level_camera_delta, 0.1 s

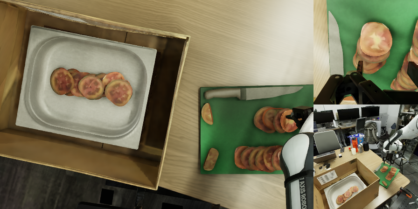R 280 1166 -208, -28 96 -1, 18 4 -98, 68. Camera 1256, -6 99 -12, 100 6 0

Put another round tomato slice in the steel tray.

R511525514503497500501
